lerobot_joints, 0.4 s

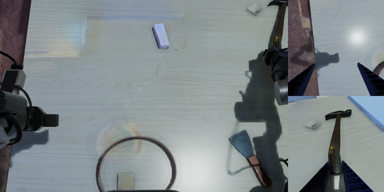R joints -38 -62 14 -74 -44 46 -64, 602 -511 78, 80 -21 -57, -25 -97 0, 31. L joints -89 94 -57 -129 100 86 28, 329 240 178, 27 -1 -96, -1 -100 0, 103. Camera 146 -5 902, 33 -6 -94, -1 -100 6
{"right_j1.pos": -37.8, "right_j2.pos": -62.4, "right_j3.pos": 14.0, "right_j4.pos": -73.7, "right_j5.pos": -44.1, "right_j6.pos": 46.5, "right_j7.pos": -64.1, "right_grip.pos": 30, "left_j1.pos": -88.9, "left_j2.pos": 93.5, "left_j3.pos": -56.7, "left_j4.pos": -128.6, "left_j5.pos": 100.5, "left_j6.pos": 86.5, "left_j7.pos": 28.3, "left_grip.pos": 100}

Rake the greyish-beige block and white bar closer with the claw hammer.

{"right_j1.pos": -41.6, "right_j2.pos": -59.0, "right_j3.pos": 16.7, "right_j4.pos": -74.8, "right_j5.pos": -43.7, "right_j6.pos": 47.4, "right_j7.pos": -66.0, "right_grip.pos": 0, "left_j1.pos": -88.9, "left_j2.pos": 93.5, "left_j3.pos": -56.7, "left_j4.pos": -128.6, "left_j5.pos": 100.5, "left_j6.pos": 86.5, "left_j7.pos": 28.3, "left_grip.pos": 100}
